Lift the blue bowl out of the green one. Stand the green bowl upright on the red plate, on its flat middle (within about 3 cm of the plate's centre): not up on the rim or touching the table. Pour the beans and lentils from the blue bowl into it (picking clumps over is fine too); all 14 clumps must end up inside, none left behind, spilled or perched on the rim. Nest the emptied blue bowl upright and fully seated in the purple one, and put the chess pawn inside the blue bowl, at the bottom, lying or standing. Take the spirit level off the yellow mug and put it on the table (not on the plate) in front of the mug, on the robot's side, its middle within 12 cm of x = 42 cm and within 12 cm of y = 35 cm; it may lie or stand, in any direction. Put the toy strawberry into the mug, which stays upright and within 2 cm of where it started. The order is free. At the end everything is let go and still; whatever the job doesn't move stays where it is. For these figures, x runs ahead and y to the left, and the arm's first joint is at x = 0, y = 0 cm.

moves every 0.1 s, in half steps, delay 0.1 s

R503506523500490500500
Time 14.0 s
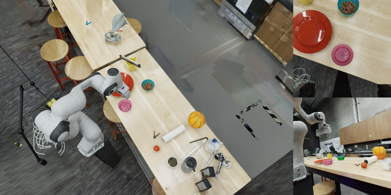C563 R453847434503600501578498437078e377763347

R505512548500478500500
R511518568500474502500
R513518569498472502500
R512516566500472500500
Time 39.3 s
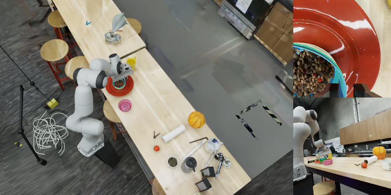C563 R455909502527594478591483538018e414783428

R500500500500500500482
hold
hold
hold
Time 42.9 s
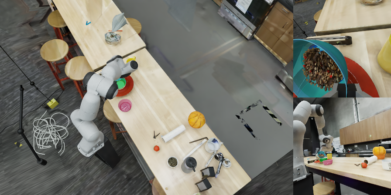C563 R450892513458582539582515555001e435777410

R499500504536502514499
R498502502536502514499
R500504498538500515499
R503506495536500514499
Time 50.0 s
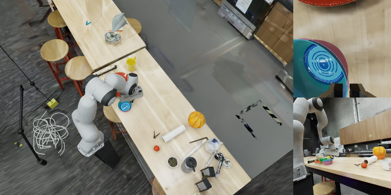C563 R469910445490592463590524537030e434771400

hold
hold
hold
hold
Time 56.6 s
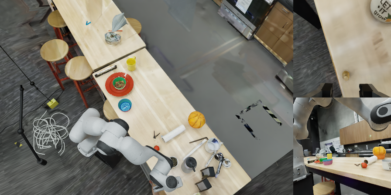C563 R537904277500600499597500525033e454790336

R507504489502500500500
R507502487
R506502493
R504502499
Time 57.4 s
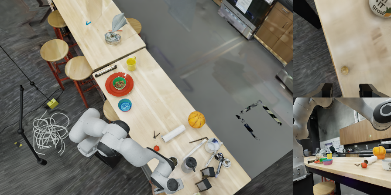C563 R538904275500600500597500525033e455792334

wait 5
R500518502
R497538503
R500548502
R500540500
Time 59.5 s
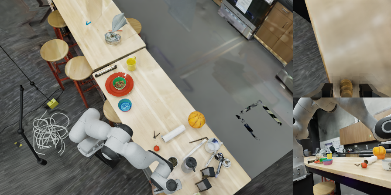C563 R538920276500600500597500525033e459801332

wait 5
R500500500500500498495
R500500500500500498495
R498500500500500500494
R500500500500500500494
R500498500500500500494
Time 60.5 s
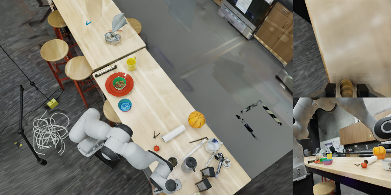C563 R538920276500600500597500525016e459800332

R500498500500500500494
R500500500500500500494
R500502500500500500495
R500500500500500500495
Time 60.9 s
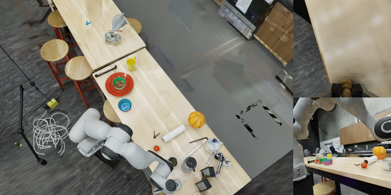C563 R538920276500600500597500525014e459800332

R500500500500500500495
R495482511500500500507
R493464521
R484460544500498502500
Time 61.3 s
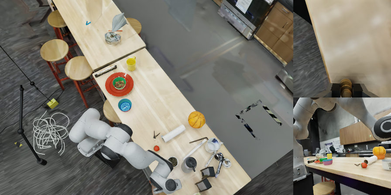C563 R537916278501600500597499525014e458797333

R476474558
R473488566498496502500
R474488562
R474486562498498500500
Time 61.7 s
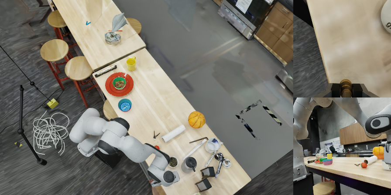C563 R532912291499600500596501528014e455788339

R474486562
R473488564498498500500
R472488561498496502500
R472490561
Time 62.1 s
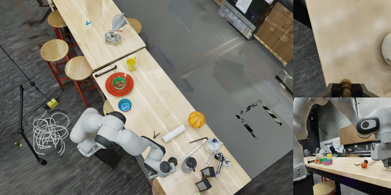C563 R527910304499600499595501530014e451781345

R474490562498498500500
R474490562498496500500
R472490561
R472490561500498500500
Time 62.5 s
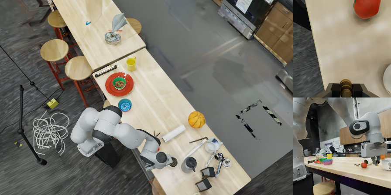C563 R521908318498600499595502532014e446775351

R472490561498498500500
R472490561498498500500
R472490561498496502500
R472492559
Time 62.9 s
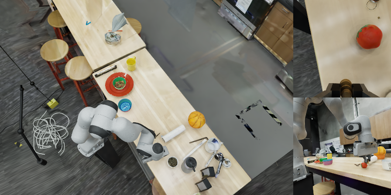C563 R515906331497600498594503535014e442770357

R472492559
R472492561498498500500
R470490561498496500500
R472490561
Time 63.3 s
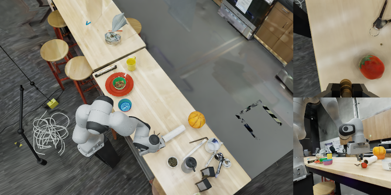C563 R509905344497600497593504537014e437767362

R470492559500498500500
R470494559498496500500
R472492561
R470492561498498500500
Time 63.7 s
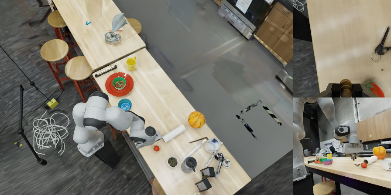C563 R503903357497600497592504539014e432764366

R470492561
R470494559500498500500
R470494561500496500500
R468494560
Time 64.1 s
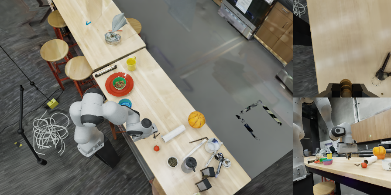C563 R497902370496600496591505541014e427762370

R470494559498498500500
R470494561498496500500
R468494560
R468494558500498500500
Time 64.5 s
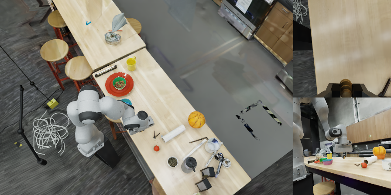C563 R490901383496600495590506543014e422760373

R468494558
R468496560500498502500
R465496562
R468494560500498502500
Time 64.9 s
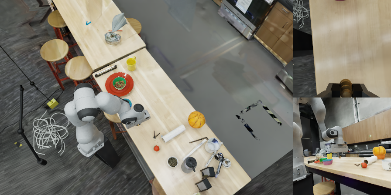C563 R483901396495600495589507545014e418759376

R468494558
R466496558500498500500
R466498560498496500500
R466498560
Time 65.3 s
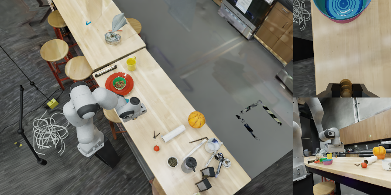C563 R476900409495600494588507548014e415759379

R466496560500498502500
R466498558
R466498560500498502500
R466500560
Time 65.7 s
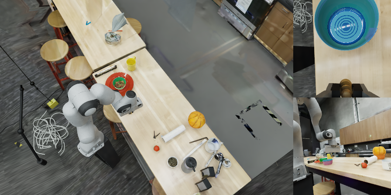C563 R468900421494600494586508549014e413759382

R466502560500498500500
R468506560500498500500
R466510560500498502500
R468516558
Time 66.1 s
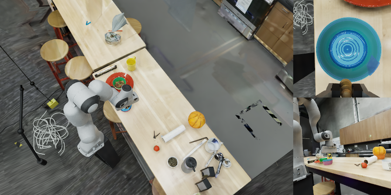C563 R460901433494600493585509551014e414759386

R469522554500498502500
R485514531
R497526512
R504536501
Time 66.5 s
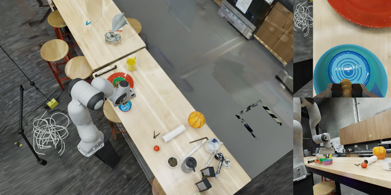C563 R456904440493599492585510552014e419762390

R501546504
R503530507
R505516503
R502516502
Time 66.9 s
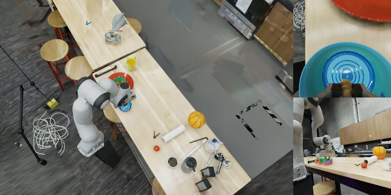C563 R456911441493599493585510552014e426765393

R500520502
R502518502
R504514501
R503516503
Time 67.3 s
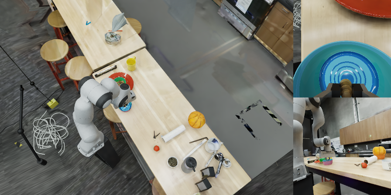C563 R456914441493599493585510552014e429766394

R502516502
R502510502
R502504500
hold
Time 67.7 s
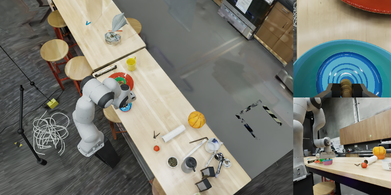C563 R456917441493599493585510552014e431768396

hold
hold
hold
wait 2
R502500502500500500530
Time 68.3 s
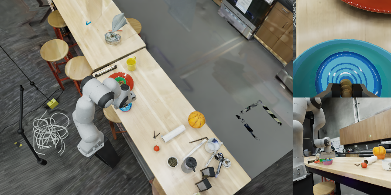C563 R456917441493599493585510552014e431768396

R500500502500500500530
R500500500498500500519
hold
hold
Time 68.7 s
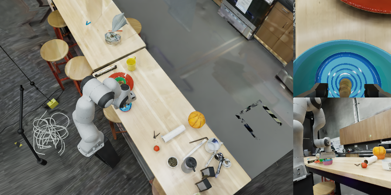C563 R456917441493599492585510552045e431768396

hold
hold
R500476500
R500450500
R503432495
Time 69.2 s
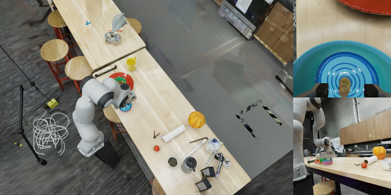C563 R457912441493599492585510552044e427766394

R503434488500498500500
R521460472502496500500
R538478457502494500500
R547492447502494500500
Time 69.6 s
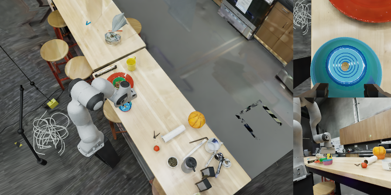C563 R461903436494600492583509554044e417760387

R546492449502494498500
R542492452502492498500
R540494450502492498500
R543498448502494498500
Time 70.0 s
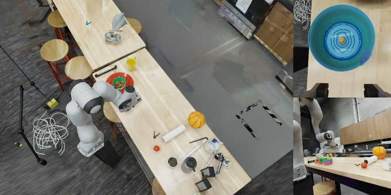C563 R471901426495600494581508559044e418760384

R543498448502494498500
R542498450502492498500
R542498450502492498500
R543500448500492498500
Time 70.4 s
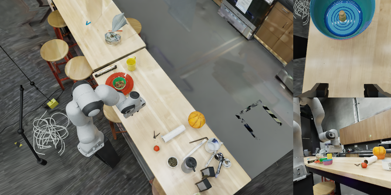C563 R480901415496600495578506563044e420760381

R541502448500492500500
R543502448502494500500
R541500448502494498500
R539500447502494498500
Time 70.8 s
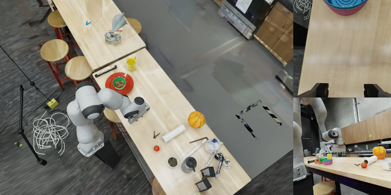C563 R489901403497600495575506566044e423761378

R538502449502492498500
R539504447502492500500
R539504445502494500500
R537502445502494498500
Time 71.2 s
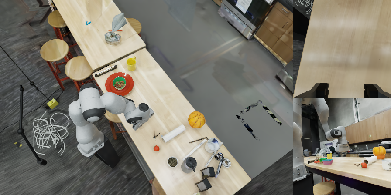C563 R497901391497600496571504570044e427762375

R537502447502492498500
R537502447502492498500
R537504445502494500500
R535502444502494500500
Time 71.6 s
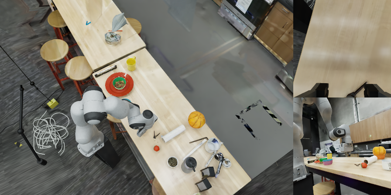C563 R505901380499600497567503574044e430763372

R533502446502494500500
R533502446502494498500
R533504444502492498500
R534504442502492500500
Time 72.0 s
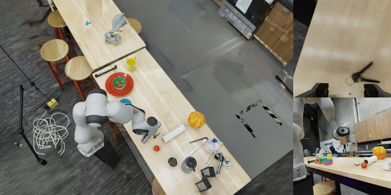C563 R512902367499600498564502577044e434765369

R533502444502494500500
R519500470
R514502474502496500500
R514502474
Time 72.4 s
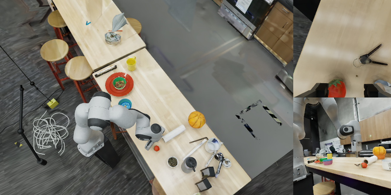C563 R516902359499600499561501580044e438767365

R518502465502498498500
R514502474
R509500488500496500500
R509500488
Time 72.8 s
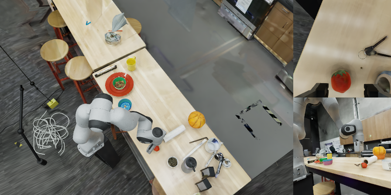C563 R519902353500600500559500581044e439768364

R507500485
R506502485502498500500
R507502487
R509502488
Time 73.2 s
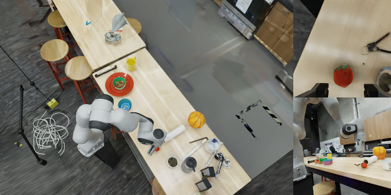C563 R520902350500600500558500581044e440768363

R509500490
R503500495
hold
hold
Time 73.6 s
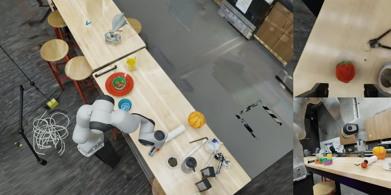C563 R521902348500600500558500581044e441769362

hold
hold
R499520504500488498518
R499538504500480498518
R498548500500484498508
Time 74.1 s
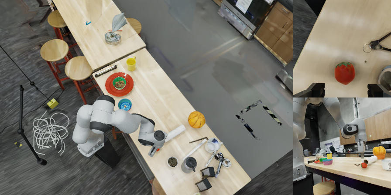C563 R521906349500600501552499586064e443770361

R500538498500490500500
R502524498500492500500
R502518500498494500500
R500518498
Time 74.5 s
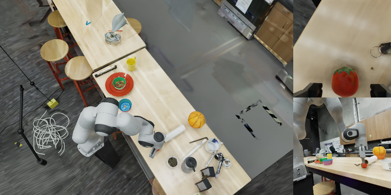C563 R521913349500600501546500589060e448774360

R500516498
R502514498
R504514499
R502514498
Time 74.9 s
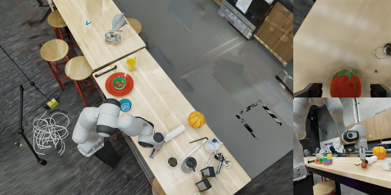C563 R521916349500600501546500589060e450776359

R500514500
R502508498
R502502498
hold
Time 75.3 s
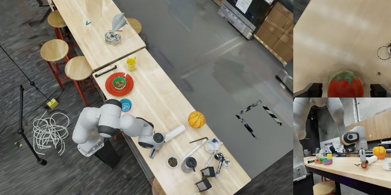C563 R521917349500600501546500589060e451777359

hold
hold
R500500500500500500495
R500500500500500500495
R500500500500500500494
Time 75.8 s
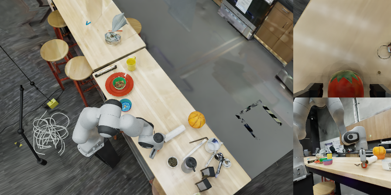C563 R521917349500600500546500589052e451777359

R500500500500500500494
R500500500500500500494
R500500500500500500494
R500500500500500500495
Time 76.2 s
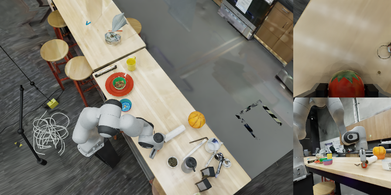C563 R521917349500600500546500589043e451777359

R500500500500500500494
R500500500500500500495
R500500500500500500495
R492478525500500500507
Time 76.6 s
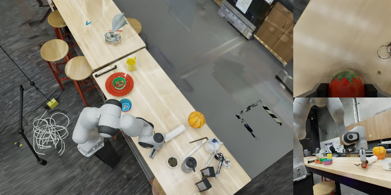C563 R521917349500600500546500589043e449775360

R486456552
R480454571
R478472569
R478490559
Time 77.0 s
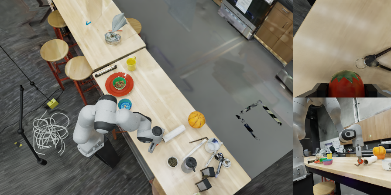C563 R518910362500600500546500589043e444771365

R480488561
R481480565
R481482565
R479486563
